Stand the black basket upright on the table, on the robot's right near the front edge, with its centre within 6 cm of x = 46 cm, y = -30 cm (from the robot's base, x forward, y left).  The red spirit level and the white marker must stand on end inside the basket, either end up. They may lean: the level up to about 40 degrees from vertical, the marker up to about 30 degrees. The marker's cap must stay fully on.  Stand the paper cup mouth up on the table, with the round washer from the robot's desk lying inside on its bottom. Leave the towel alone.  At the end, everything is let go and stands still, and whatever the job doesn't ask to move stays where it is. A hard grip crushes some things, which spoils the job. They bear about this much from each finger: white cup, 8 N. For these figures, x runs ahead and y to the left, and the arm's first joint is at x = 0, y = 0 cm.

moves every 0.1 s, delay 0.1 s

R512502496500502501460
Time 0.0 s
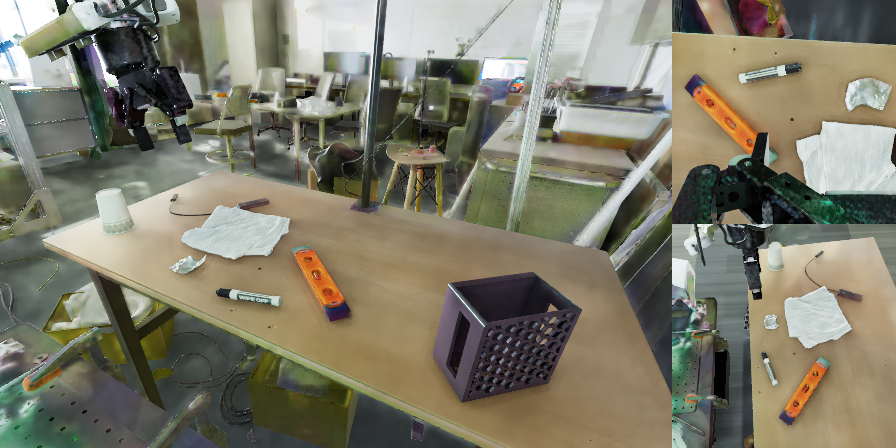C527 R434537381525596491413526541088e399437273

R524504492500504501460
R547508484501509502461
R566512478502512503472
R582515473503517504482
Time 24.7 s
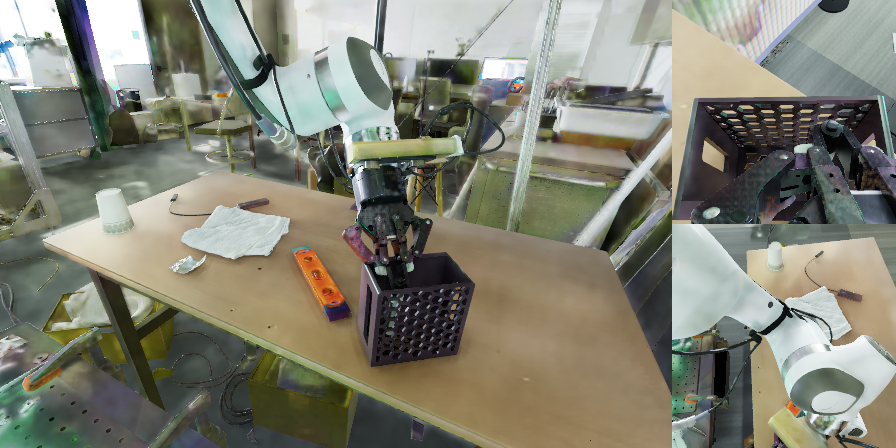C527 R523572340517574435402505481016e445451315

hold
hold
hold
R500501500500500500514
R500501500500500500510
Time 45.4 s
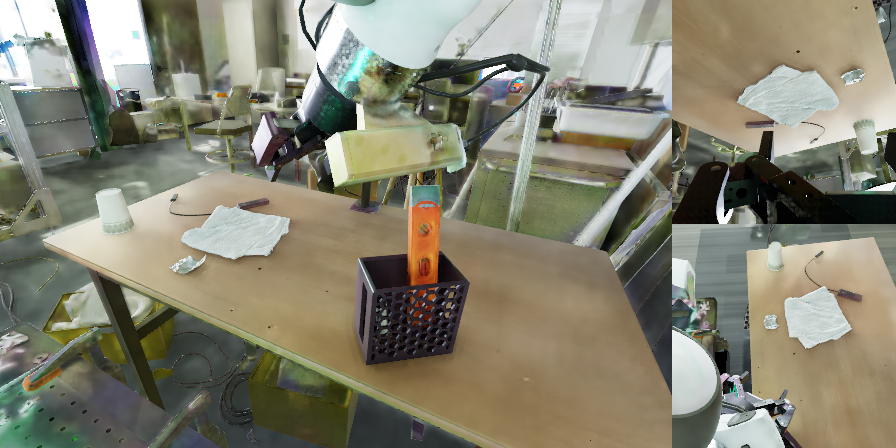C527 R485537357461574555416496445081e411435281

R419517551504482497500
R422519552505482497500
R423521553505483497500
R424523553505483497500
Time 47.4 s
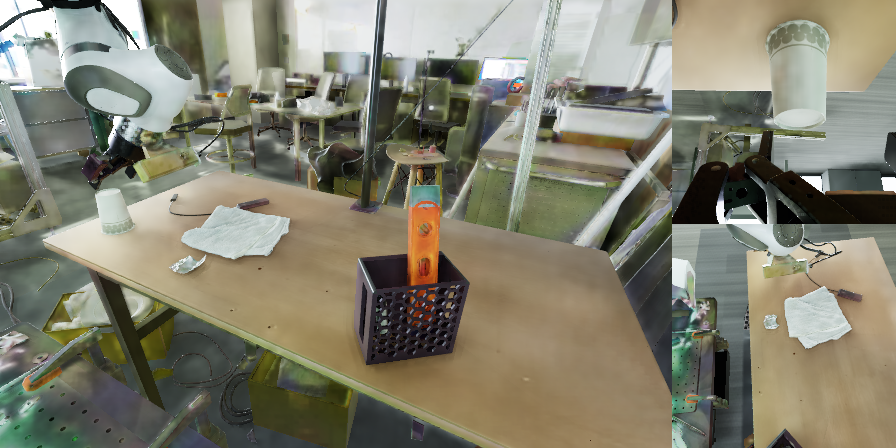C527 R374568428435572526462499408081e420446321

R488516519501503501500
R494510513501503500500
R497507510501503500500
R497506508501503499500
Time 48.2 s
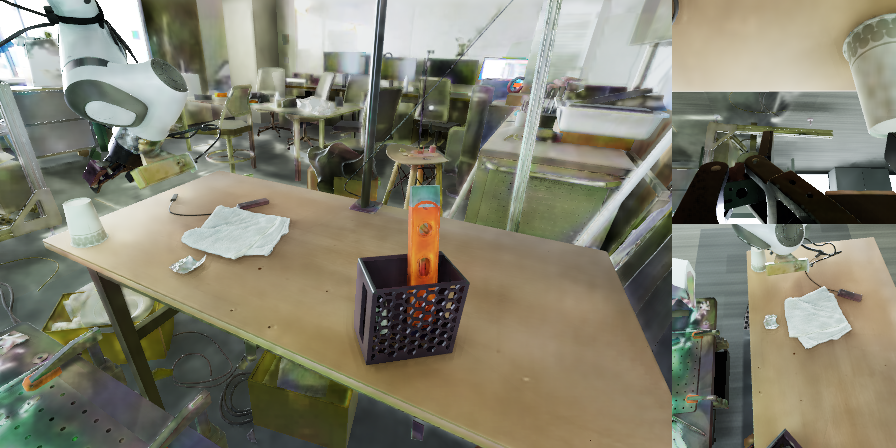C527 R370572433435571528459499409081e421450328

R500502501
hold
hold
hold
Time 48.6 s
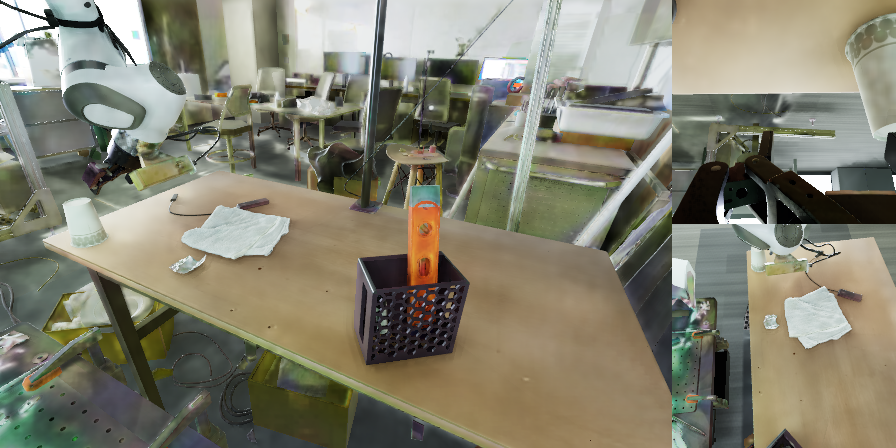C527 R369573434436571529459499409081e421451328

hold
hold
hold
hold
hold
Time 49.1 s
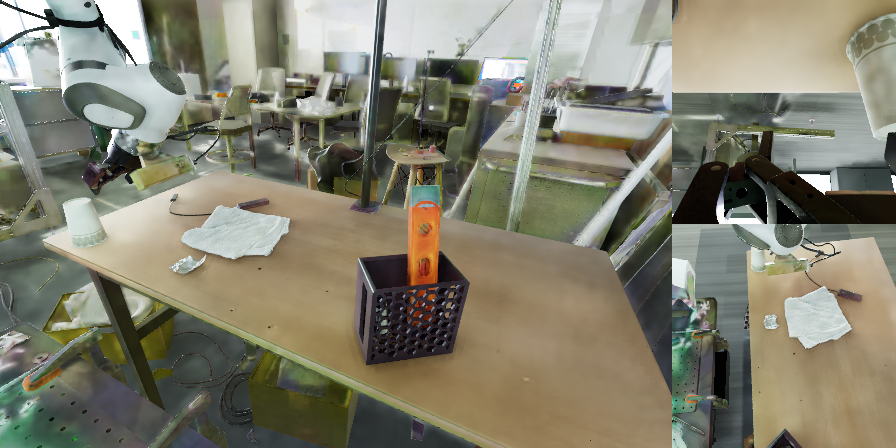C527 R369573434436571529459500409081e421451328

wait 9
R494499488
R487499477
R479499463
R475497453
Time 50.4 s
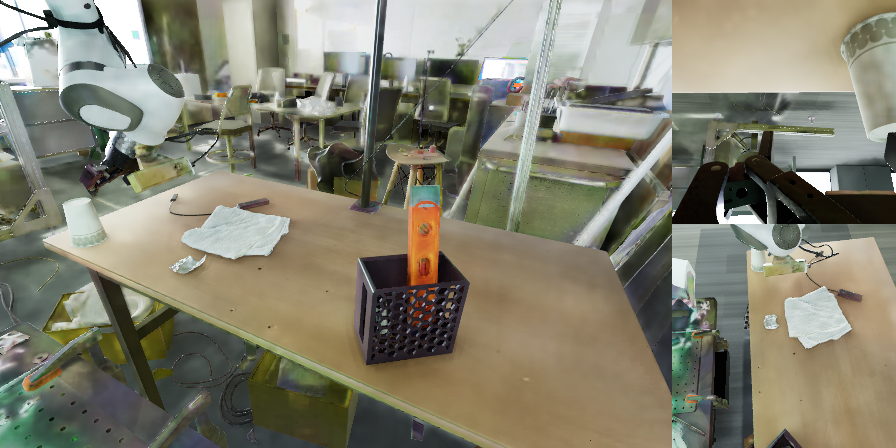C527 R367573431435570529459499409081e421450328

R479496456
R485495461
R494495475
R499495486
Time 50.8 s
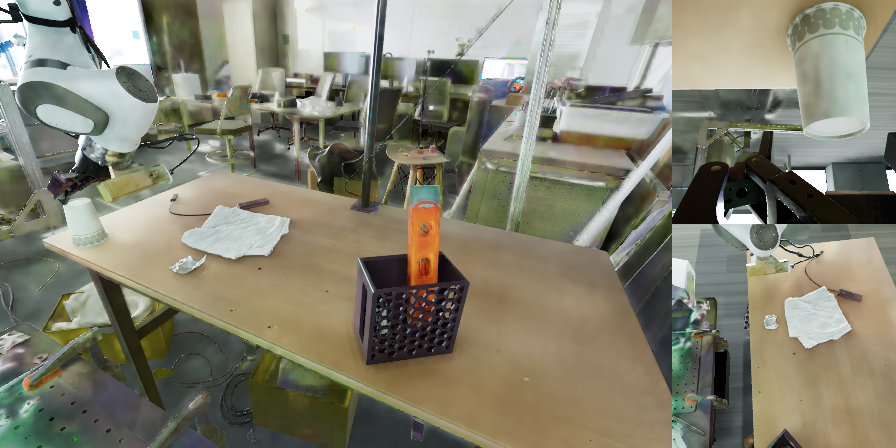C527 R360573420434570528459498409081e417447323

R502496493
R502496497
R501497498
R500497499
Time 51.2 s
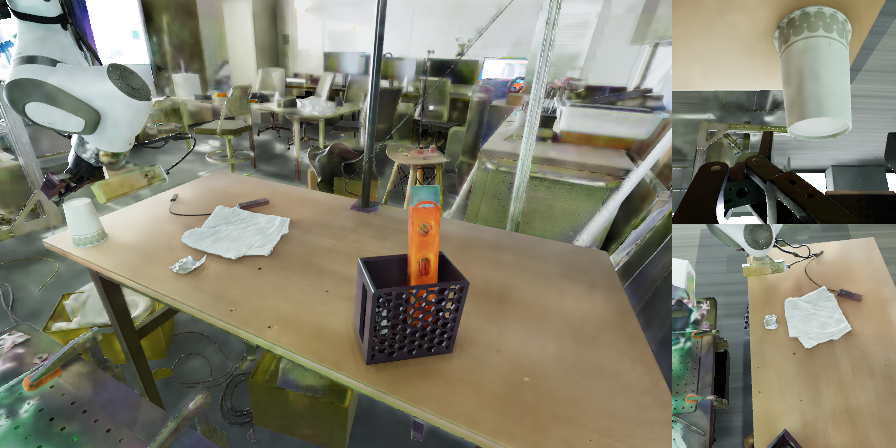C527 R360573418435571528459499409081e416446321

R500497499
R499497499
R500498499
hold
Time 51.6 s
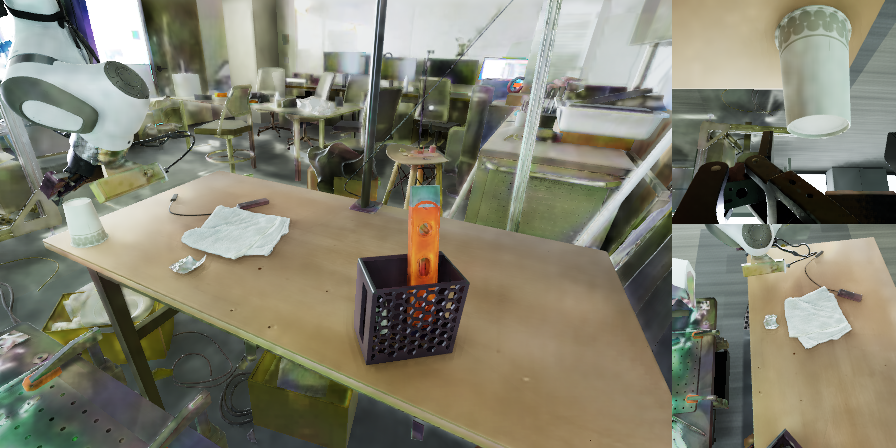C527 R360572418436571529459500409081e416445320

hold
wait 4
R495507503
R491513505
R485522508
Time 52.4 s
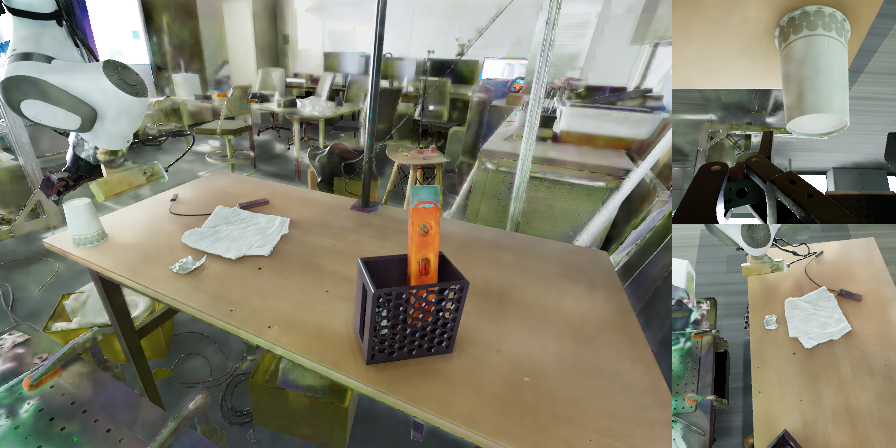C527 R360572417436571529459500409081e416445320

R481530511
R478532515
R478533517
R481529518
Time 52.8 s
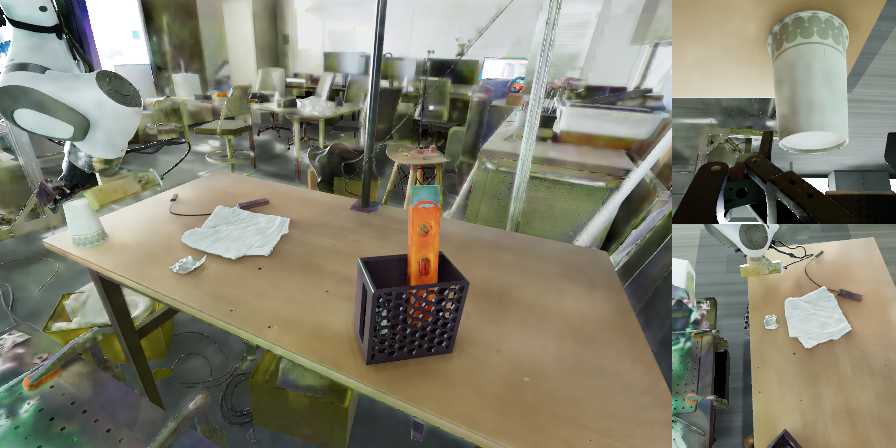C527 R357578417437572529458500409081e417448324

R484525517
R488518515
R491513513
R493510511
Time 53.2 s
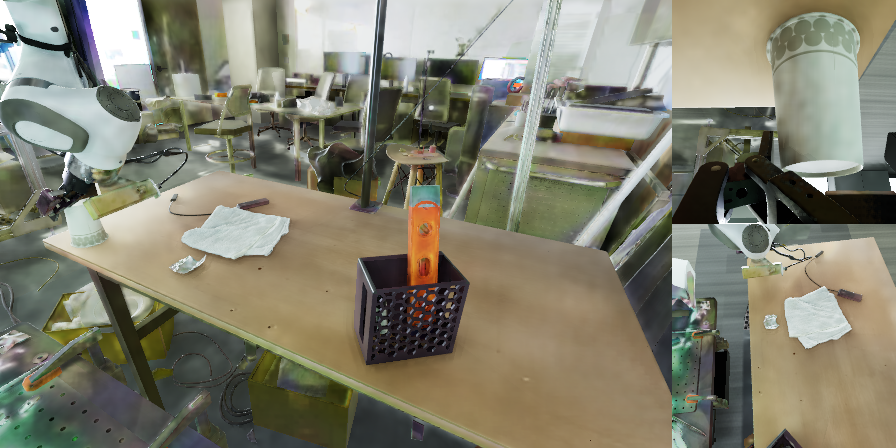C527 R353583420436571528459499409081e418452330

R495508509
R495507508
R495507507
R496507506
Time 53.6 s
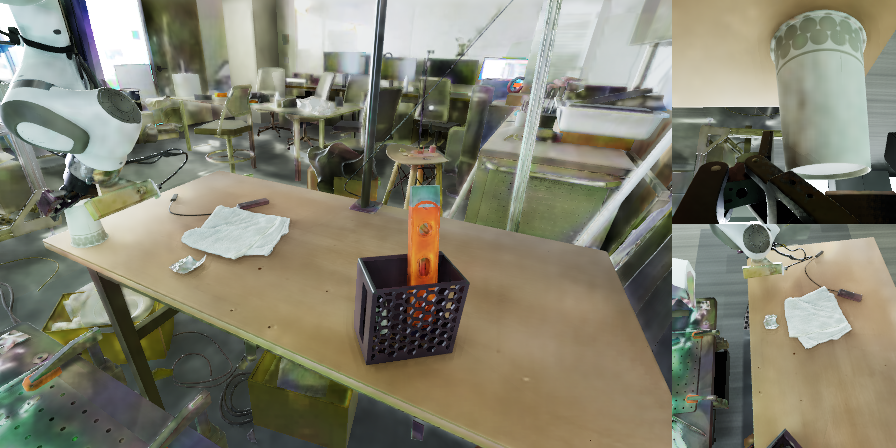C527 R353583421436571529459499409081e418453331

R498507505
R500505503
R501502502
hold
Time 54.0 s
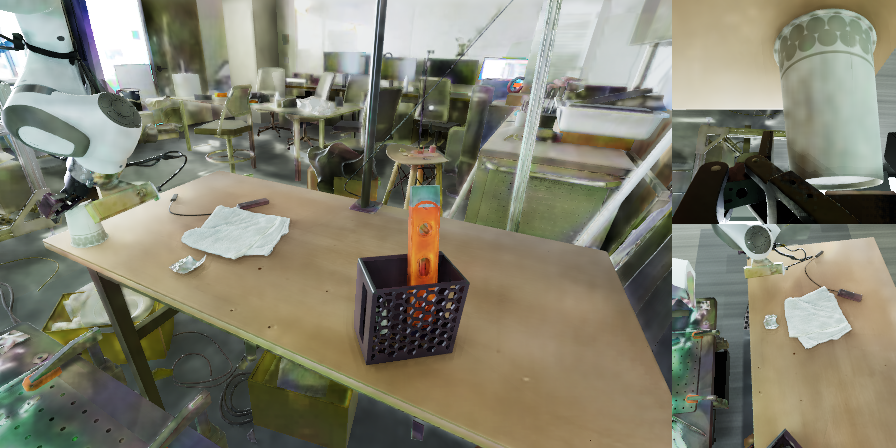C527 R352585422436571529459500409081e418455334

R501498500
R500497499
R500498498
R500498498
R501498498
R501498498
R501498498
R501498498
R501498498
R501498498
R501498498
R501499498
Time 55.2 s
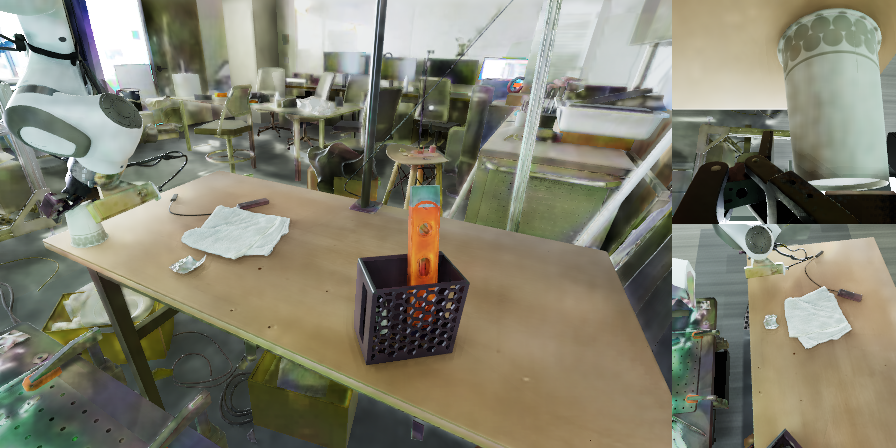C527 R352585423436571529459500409081e418455334

R501500498
R501500497
R500500498
hold
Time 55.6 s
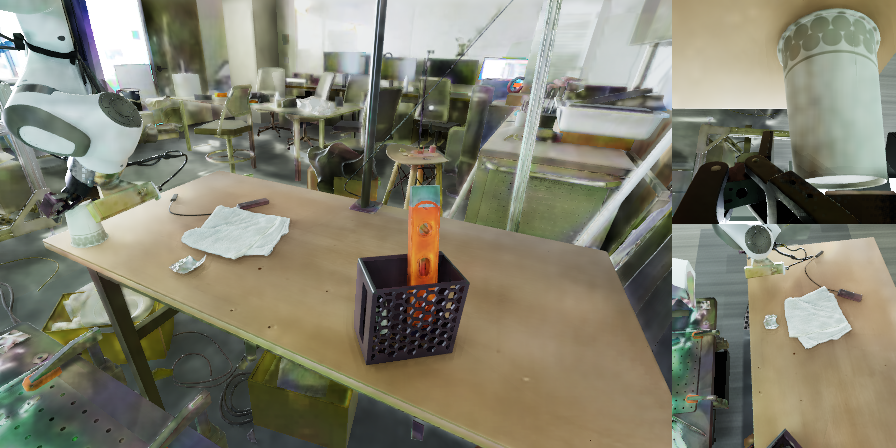C527 R352585422436571529459500409081e418455334

hold
hold
R502501498500500501480
R504502497500500501480
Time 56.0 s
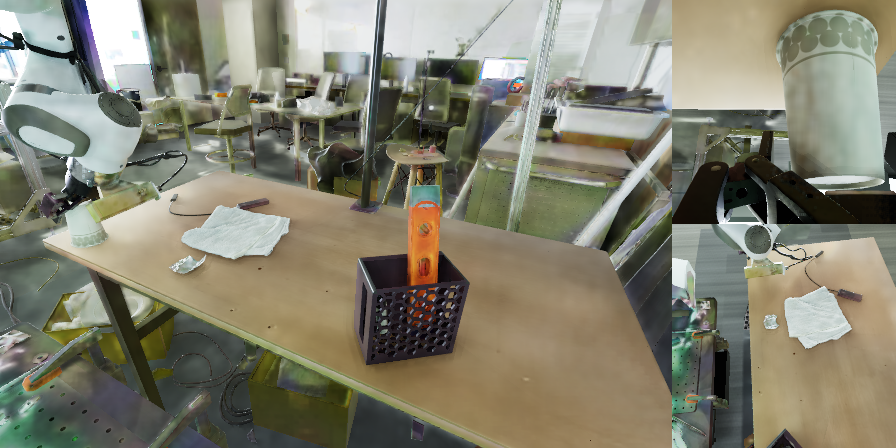C527 R352585422436571529459500409079e418454333

R504502497500500501484
R503503498500499501494
R502504499
R501505500
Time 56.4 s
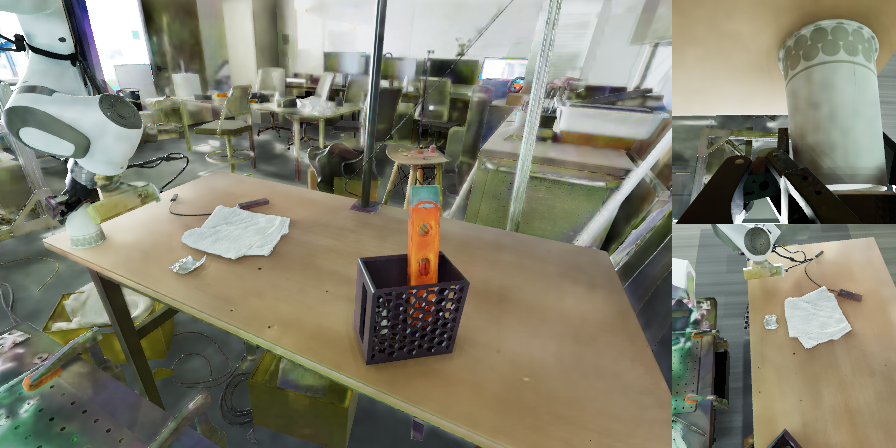C527 R353586421436571529458499409060e418454333

R500506500
R500507500
R499508501
R499509501
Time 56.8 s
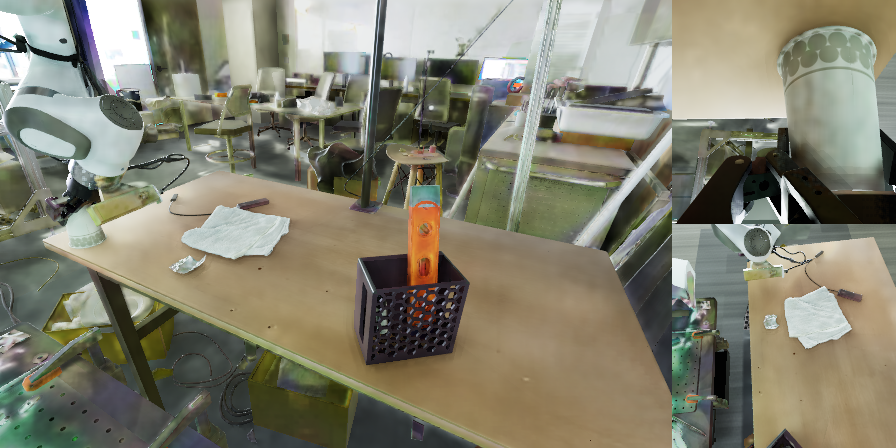C527 R354586421436572529458499409060e418454333

R498510502
R498511502
R497512503
R497512503
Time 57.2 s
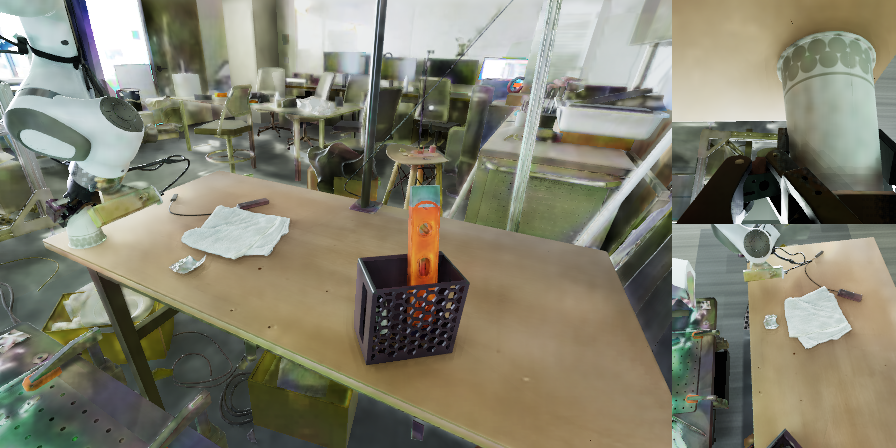C527 R354587420436572529458499409060e418455334

R497512504
R498512505
R498512506
R498512506
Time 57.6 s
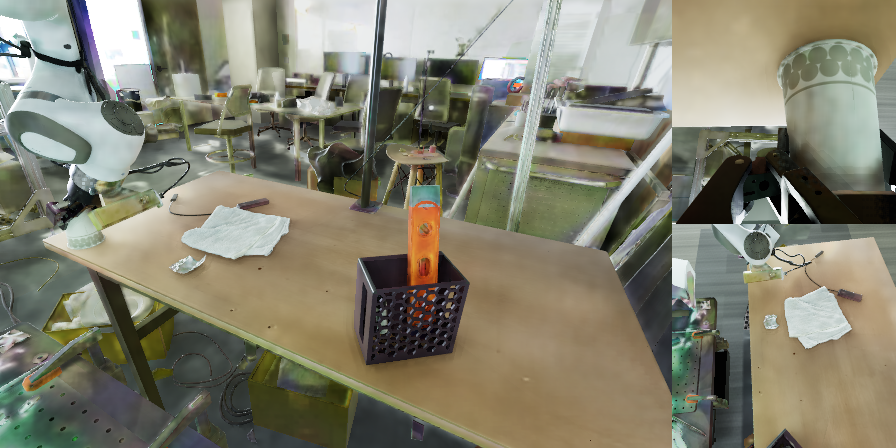C527 R354588419436572528459499409060e418455334

R497513507
R497514507
R497515507
R497516507
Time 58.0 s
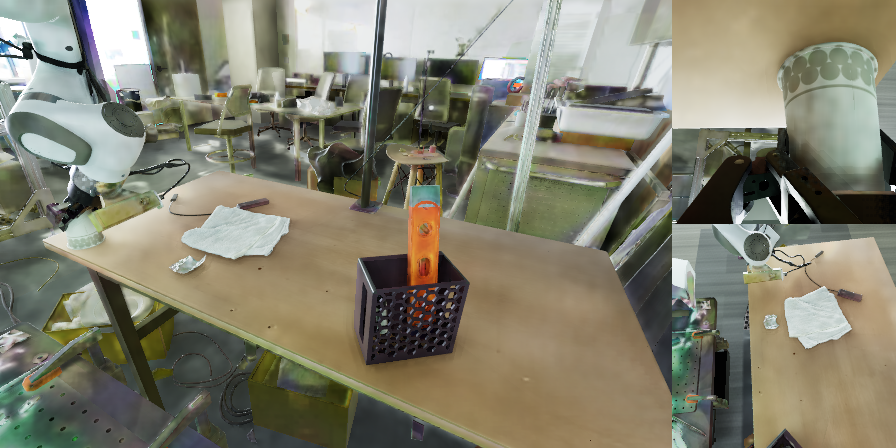C527 R354589419436571528459499409061e419456335

R497517507
R500500500500500500500
hold
hold
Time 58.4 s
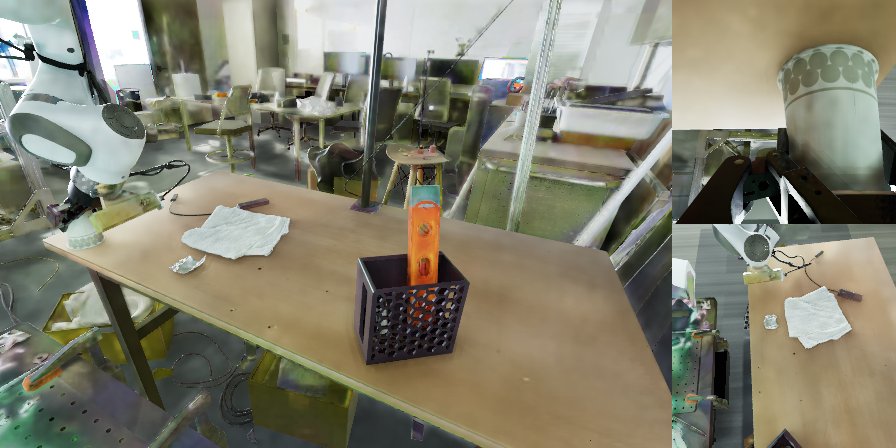C527 R354589419436571528459499409061e419456334

hold
R501494499
R503488499501500498500
R514482493498500493500
R526479488496500488500
R540476480493500482500
R550475475491500478500
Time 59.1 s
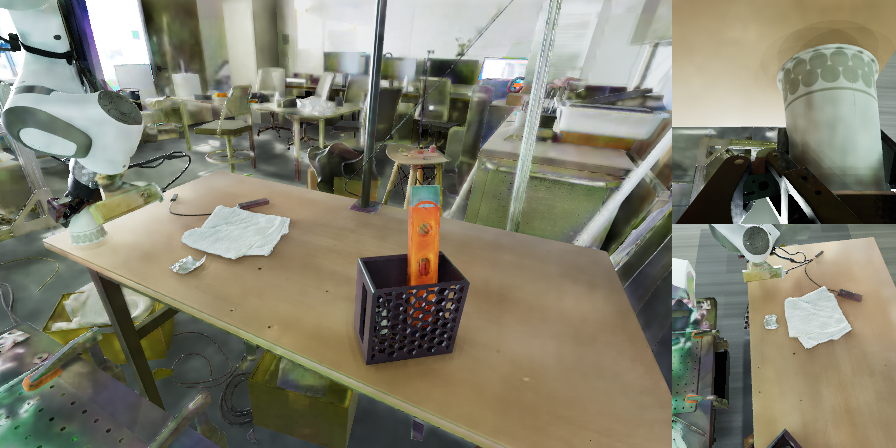C527 R358586418440576527459500409061e417452330

R556475470489500475500
R557475466488500474500
R557477462487500474500
R559481461487500473500
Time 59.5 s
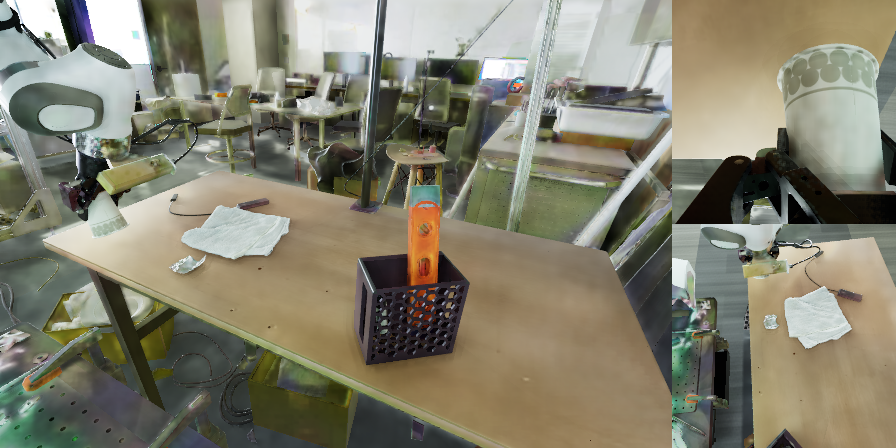C527 R374579413461590519459501409061e412444317

R560487461486501473500
R561492463486501473500
R561498465487501473500
R562502467487500473500
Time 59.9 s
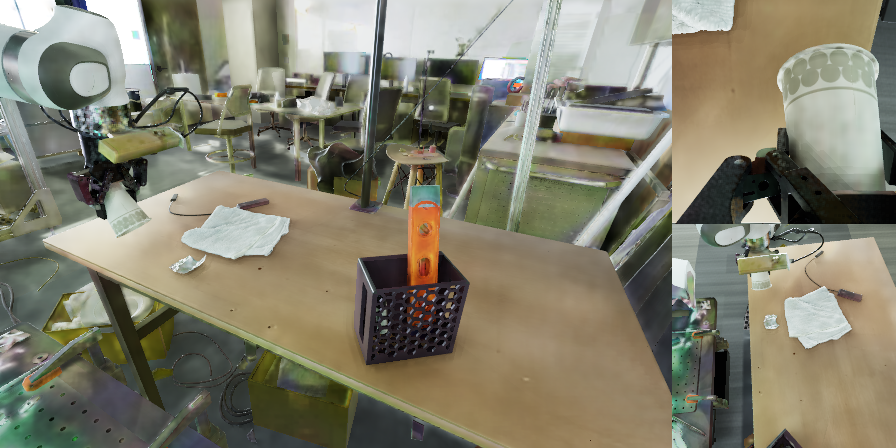C527 R393575403488599506459501409061e410439306

R561505468487500473500
R561507469487500472500
R562508470487500472500
R563508472487500472500
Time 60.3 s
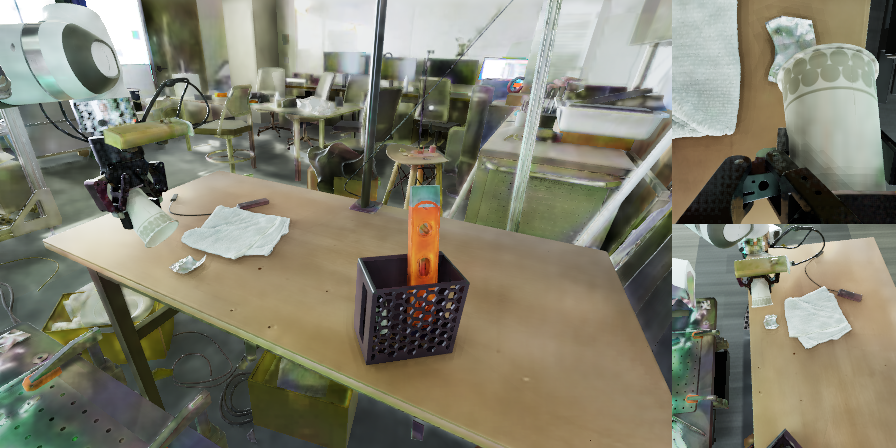C527 R411576393516599494459501409061e411438304

R561509474487499474500
R560511477487499474500
R556516480488500476500
R552519482488500477500
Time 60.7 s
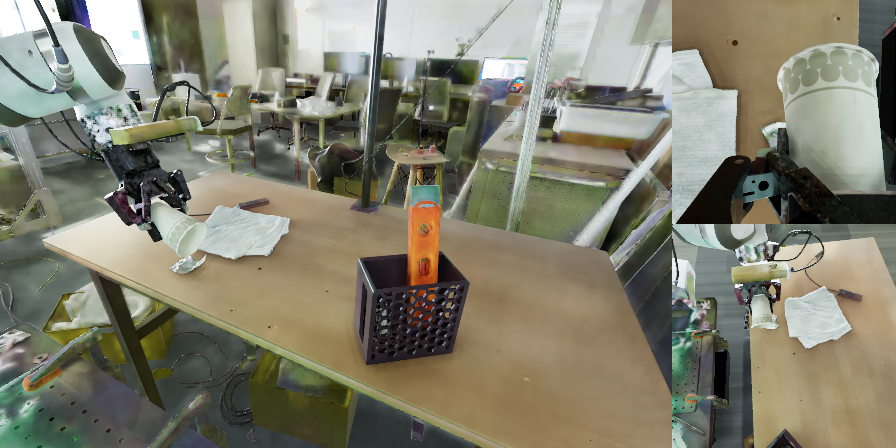C527 R430576383542589483459502409061e412439305

R547523486489500480500
R543525489490499481500
R538527493491499483500
R534528496491499484500
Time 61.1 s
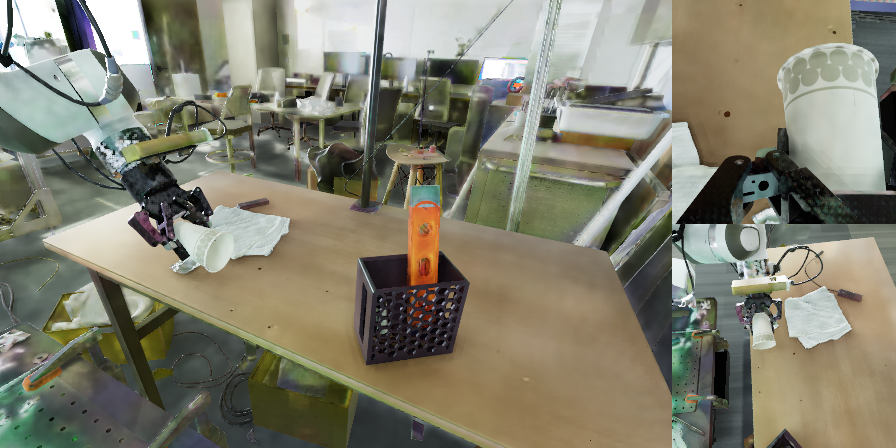C527 R444581376559577474458501409061e414441312

R529528498492499486500
R525528500493499488500
R517529504495499491500
R511529507497499494500
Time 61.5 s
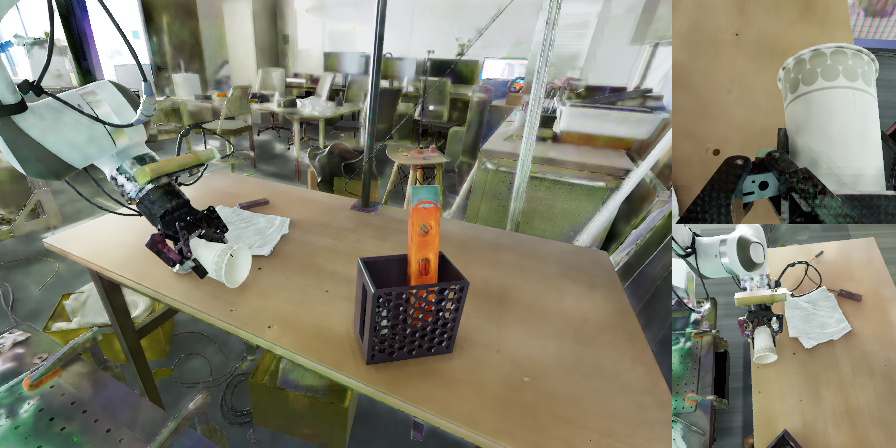C527 R451587372567568470458501409061e416445320

R507527508497499496500
R505524509498499497500
R504519509498498497500
R504514509498498498500
